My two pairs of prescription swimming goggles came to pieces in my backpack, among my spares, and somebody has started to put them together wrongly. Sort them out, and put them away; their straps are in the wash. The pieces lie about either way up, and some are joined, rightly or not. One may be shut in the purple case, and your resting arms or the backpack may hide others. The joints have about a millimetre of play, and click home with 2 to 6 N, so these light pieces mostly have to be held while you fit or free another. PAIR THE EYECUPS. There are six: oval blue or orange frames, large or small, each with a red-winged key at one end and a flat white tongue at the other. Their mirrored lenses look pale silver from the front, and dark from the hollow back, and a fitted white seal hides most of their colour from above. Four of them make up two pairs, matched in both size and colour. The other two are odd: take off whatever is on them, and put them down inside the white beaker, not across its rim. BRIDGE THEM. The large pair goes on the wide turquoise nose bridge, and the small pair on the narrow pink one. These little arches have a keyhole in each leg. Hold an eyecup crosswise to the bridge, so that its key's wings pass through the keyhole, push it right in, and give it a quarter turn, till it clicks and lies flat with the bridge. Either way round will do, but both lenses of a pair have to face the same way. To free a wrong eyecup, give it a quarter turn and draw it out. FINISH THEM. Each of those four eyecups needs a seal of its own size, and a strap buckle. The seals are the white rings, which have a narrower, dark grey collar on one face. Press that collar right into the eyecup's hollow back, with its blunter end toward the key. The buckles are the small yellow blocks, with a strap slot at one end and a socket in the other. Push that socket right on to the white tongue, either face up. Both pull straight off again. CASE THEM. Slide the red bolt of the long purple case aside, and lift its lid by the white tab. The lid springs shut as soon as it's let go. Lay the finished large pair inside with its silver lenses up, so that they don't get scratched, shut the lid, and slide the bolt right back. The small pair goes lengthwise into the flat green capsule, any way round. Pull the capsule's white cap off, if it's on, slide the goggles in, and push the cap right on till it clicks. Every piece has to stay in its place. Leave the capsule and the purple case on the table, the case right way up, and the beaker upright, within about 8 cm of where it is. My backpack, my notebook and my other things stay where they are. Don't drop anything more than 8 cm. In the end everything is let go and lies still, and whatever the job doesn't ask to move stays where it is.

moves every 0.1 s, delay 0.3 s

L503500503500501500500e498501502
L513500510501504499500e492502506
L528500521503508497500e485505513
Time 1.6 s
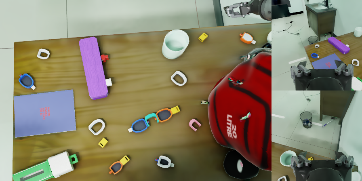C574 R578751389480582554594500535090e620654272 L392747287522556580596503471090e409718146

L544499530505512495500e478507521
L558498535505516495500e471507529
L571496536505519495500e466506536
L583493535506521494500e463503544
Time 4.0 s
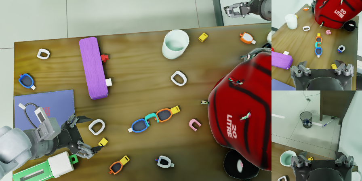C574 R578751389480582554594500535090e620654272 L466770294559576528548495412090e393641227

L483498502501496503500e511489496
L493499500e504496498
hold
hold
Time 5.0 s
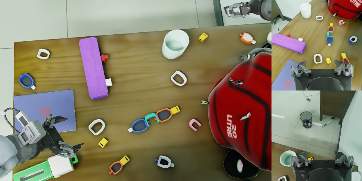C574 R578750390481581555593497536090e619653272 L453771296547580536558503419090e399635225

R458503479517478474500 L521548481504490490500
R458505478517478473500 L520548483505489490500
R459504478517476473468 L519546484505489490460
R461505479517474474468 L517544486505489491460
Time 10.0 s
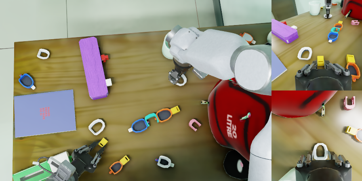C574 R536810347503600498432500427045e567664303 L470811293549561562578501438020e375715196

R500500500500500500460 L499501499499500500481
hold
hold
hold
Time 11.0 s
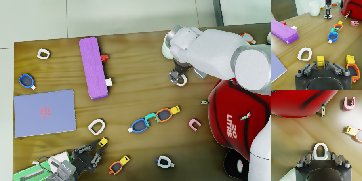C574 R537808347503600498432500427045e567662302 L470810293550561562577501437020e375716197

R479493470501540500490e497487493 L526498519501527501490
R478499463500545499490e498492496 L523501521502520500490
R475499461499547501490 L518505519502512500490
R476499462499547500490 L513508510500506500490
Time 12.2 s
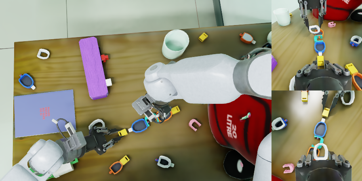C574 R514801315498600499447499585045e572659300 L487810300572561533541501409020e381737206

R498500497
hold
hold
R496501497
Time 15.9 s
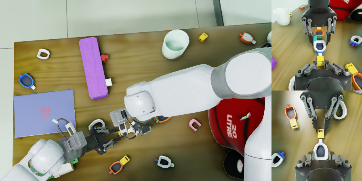C574 R501808306496600497459501591045e563666304 L488811300572561533541501409020e382737207

R502501502 L504499502
R502501501 L505499502
R502501501 L505499502
L504499502
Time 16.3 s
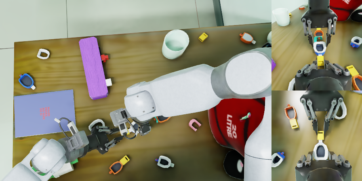C574 R501808306496600497459501591045e563666304 L489811301572561533541501409020e383739207

L504498502
L505498502
L505498502
L504498501
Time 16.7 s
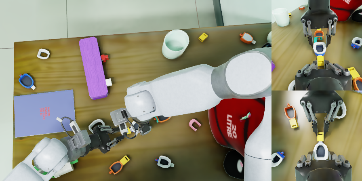C574 R501808306496600498459501591045e563666304 L490811302572561533541501409020e383740208

L503498501
L502498501
L502498501
L501498500
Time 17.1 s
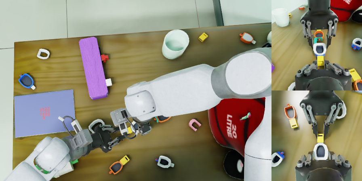C574 R501808306496600498459501591045e563666304 L491811302572561533541501409020e384741208

L501498500
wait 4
L501499501
hold
hold
hold
R501500500500500500514 L501499501500500499515
R501500500500500500510 L501499501500500499515
R500500500500500501508 L500500501500500500512
R498499499 L497504499
R498499498 L498504499
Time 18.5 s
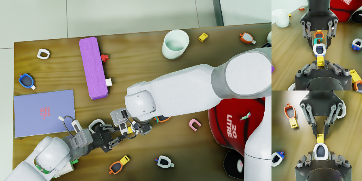C574 R502808306497600498459500591053e563666304 L493809302573560533541501409030e384741208

R498500498 L498503499
L498503499
R499492500 L496496498
R500485500 L493490497
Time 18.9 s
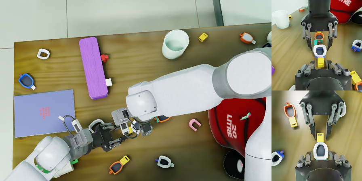C574 R502808306496600498459500591054e563665304 L492810303573560533541501409033e384741208

R506472509501499502500 L488474501500496498540
R512464516501499505500e524468483 L485463504499493495540
R521461531502498509500 L484454515499485490539
R530464539502496511500 L484451526498478486520
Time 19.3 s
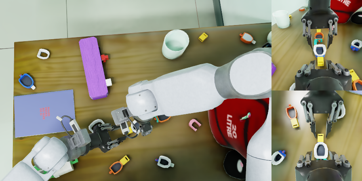C574 R503803306495600497458500591054e568661301 L489805302572560534543500410044e382736207

R535467544501497512480 L484459532494474486509
R535470545502497512480 L482467538491471487500
R537479550503496510486 L482479542487469492500
R539488551503495508500 L481488544482468496500
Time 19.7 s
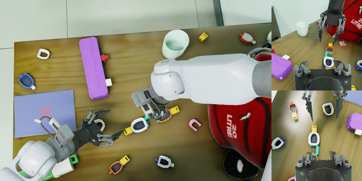C574 R512788320479598497453492588049e584653294 L482788312569550553567485427083e380731203

R541496554504495505500 L485488544482473502500e522546548
R542501554504495504500 L487488543481477507500e511520580
R541501554504494501500 L486501540479479513500
R543501555504495497500 L485513540477479516500e529510604
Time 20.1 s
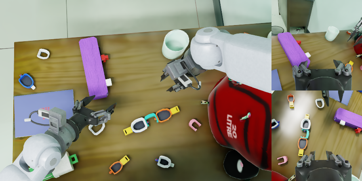C574 R526782339467594498446483583035e597655290 L472784328544562565590468471083e386743209

R541501555504495495500 L486526539476480520500e539504604
R541503555504495493500 L485534538477481522500e535478606
R540512552502497491500 L491528529483487517500e519457582
R539519550501497489500 L488520522489491513500
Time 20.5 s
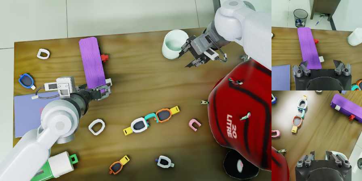C574 R541782359468595499438480576035e597662294 L465790341513585551598482506083e393746240

R538528548500498487500 L491510512495496507500
R537532547499499487500 L496502505e497477513
R532531541499499488500 Le493478507
R529526537500500489500 L497498501
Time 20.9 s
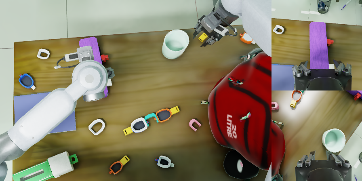C574 R555789379482598498431489571035e587674302 L462798349491593535598501521083e399735266

R518514525501501494500
R510506515502501498500 Le496483505
R506499507 Le496482506
R501499503 L497499501
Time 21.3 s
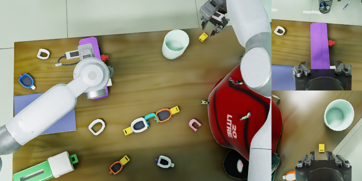C574 R564801391496600496429500570035e575693309 L462798349491593535598502521083e398729269

hold
hold
hold
hold
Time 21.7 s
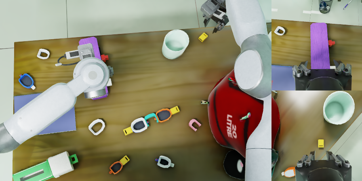C574 R566800393497600497429500570035e574697309 L462798349491593535598502521083e398727269

hold
hold
hold
hold
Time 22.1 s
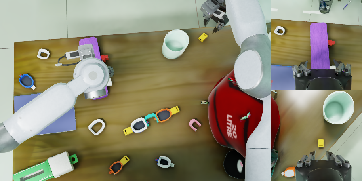C574 R566800393497600497429500571035e574697309 L462799349491593535598502521083e398726269

R496504497 L499504504
R493508495 L498507508
R492515492 L496515513e503489508
R492519491 L496521516e504487511
R494518492 L493521514
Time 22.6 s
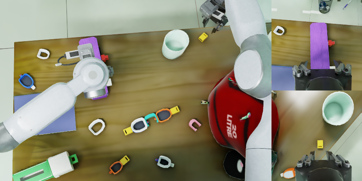C574 R564802392496600497429499571035e573697309 L462799351491593535598501521083e398725270

R498516495 L495520511
R501510499e502511500 L498515506
R502506500e504509499 L498512502e502492506
L499506501e501490505
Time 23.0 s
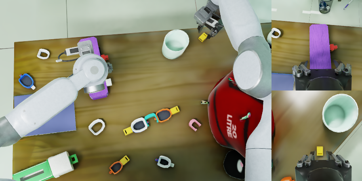C574 R561809390496600497429499570035e574697309 L461807356491593536598501521083e399723273

L498501501
R502500500
R502500500
hold
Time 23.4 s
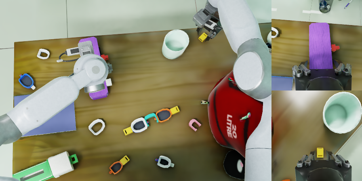C574 R561810389496600497429499570035e574699309 L460810357491593535598502521083e400722274

hold
hold
hold
hold
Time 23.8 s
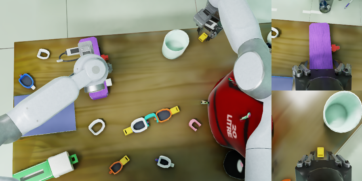C574 R562810389497600497429500570035e574699309 L460810357491593535598502521083e400722274

hold
R500499501500501500465 L500500500500499500460
R500499501500501500465 L500500500500499500460
R500499501500500500477 L500500500500500499460
R500500500500500500481 L500500500500500499460
R500500500500500500481 L500500500500500500460
R500501499500500500481 L500500500500500500460
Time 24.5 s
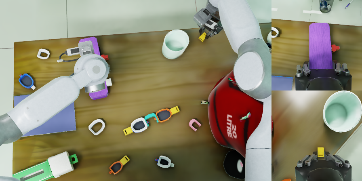C574 R562810390497600497429500571020e574699309 L460810357491593535598501522066e400722274

hold
hold
hold
hold
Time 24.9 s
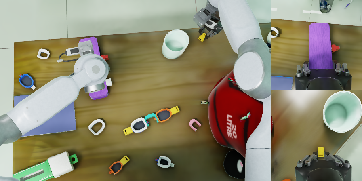C574 R561810389497600497429499571020e574699309 L460810357491593535598501522066e399722274

R500493500 L500494500501501499490
R500485500 L500488501503502499490
R495471495502507503490 L502474502511508497490
R490462488504513506490 L504462503518513495490
R479459475507521512490 L503459500522517493490e461482457
R469462465508529516490 L506461498524520492490
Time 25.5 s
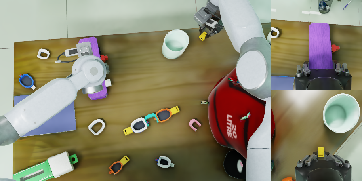C574 R561805389495600499433498574020e580691307 L461806357495591542599498516066e395720269

R466468453504532518490 L504472495523524495490
R462472450502533518490 L505481495521528497490
R460482448498536516490 L503493494517531501490
R458490446494538514490 L499499497515533504490
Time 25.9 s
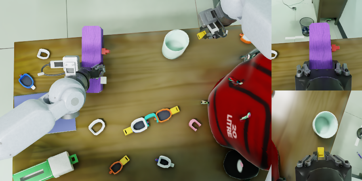C574 R554789379479596516472478593020e599672297 L462790359520570568598489483066e382714253

R459505446489538508490 L498502500510534508490
R461515448485537504490 L494500503506533512490
R462528451483535499490e465495523 L496499507502532516490
R467535454482534494490e444488532 L498501507499531518490
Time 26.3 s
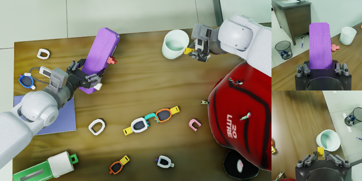C574 R541785360474593525534485593020e611668289 L466789355552559562577501436066e378710244

R475541459483534489490e432491535 L500511508494527519490e522496545
R478546460484534487490e426500534 L499522508491522521490e530497552
R485544471488524490490e440508527 L501529507489519521490
R492538483493514493490e460514518 L500532506489518521490
